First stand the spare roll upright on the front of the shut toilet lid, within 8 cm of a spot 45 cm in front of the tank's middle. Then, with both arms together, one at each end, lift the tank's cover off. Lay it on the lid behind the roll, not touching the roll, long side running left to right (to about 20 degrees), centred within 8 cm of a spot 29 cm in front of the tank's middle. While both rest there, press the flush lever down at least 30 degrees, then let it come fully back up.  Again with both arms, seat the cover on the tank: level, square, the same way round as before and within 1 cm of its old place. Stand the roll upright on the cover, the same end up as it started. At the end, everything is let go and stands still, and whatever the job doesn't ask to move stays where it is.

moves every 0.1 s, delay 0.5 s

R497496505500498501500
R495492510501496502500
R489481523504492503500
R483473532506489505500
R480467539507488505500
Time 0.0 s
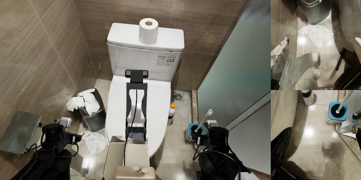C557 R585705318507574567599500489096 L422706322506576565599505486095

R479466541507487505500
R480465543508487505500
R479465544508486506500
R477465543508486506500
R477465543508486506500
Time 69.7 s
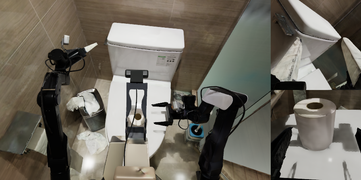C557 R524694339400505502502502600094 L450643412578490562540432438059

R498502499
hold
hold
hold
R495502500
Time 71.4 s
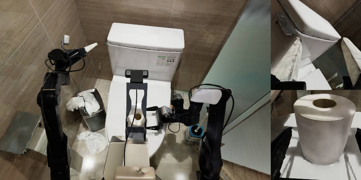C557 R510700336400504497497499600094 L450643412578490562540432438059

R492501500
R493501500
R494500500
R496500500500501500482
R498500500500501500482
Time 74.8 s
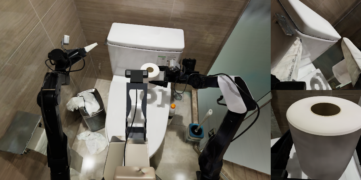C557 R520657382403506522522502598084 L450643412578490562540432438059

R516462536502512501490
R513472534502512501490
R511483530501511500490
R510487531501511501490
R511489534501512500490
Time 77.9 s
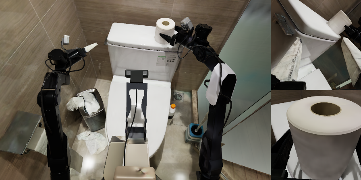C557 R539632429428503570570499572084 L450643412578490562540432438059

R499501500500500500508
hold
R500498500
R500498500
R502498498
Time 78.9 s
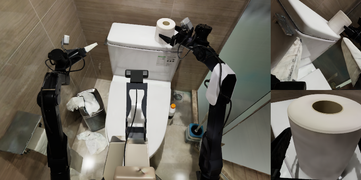C557 R539633429428504570570499572094 L450643412578490562540432438059

R519494485
R516494489502503499500
R516495489
R513498492501502500500
R511496493
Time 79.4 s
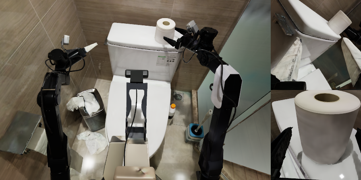C557 R547632421428503569569500572094 L450643412578490562540432438059

R509496492
R510497492
R508498493
R506500494500500498500
R505500494
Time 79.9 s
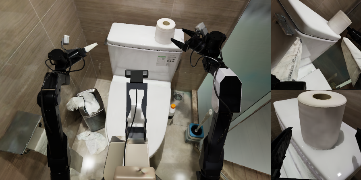C557 R553630417429501571571501571094 L450643412578490562540432438059

R505499494
R504500494500500498500
R503501494
R501501497
R500500499
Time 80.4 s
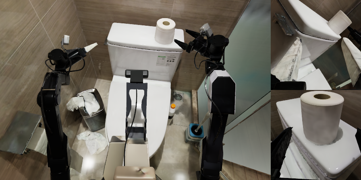C557 R556629414429502571571501571094 L450643412578490562540432438059

hold
hold
hold
hold
hold
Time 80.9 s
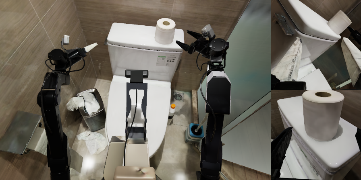C557 R557630412429503571571499571094 L450643412578490562540432438059

hold
hold
hold
hold
hold
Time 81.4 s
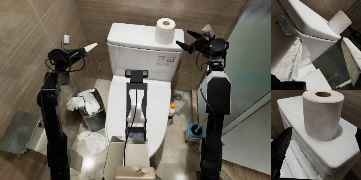C557 R557629412429503571571499571094 L450643412578490562540432438059

hold
hold
hold
hold
hold
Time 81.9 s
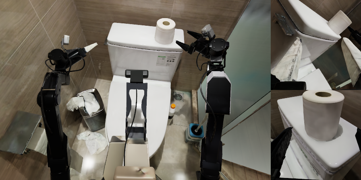C557 R557629412429503571571499571094 L450643412578490562540432438059

done
